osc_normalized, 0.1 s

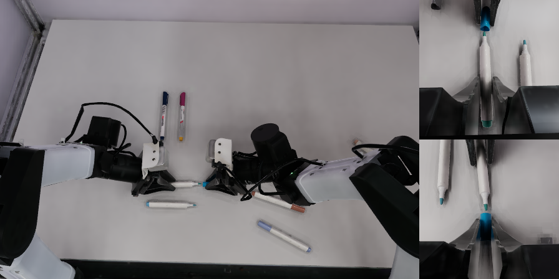R 261 46 19, 3 91 -42, 100 -3 1, 11. L 258 139 19, 2 -90 -43, -100 -5 5, 12. Camera -21 40 780, 46 1 -89, 3 -100 0

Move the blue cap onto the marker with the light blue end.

[0.000, -0.006, 0.000, 0.001, -0.006, -0.007, 1.00, 0.000, 0.006, 0.000, 0.000, 0.001, 0.010, 1.00]
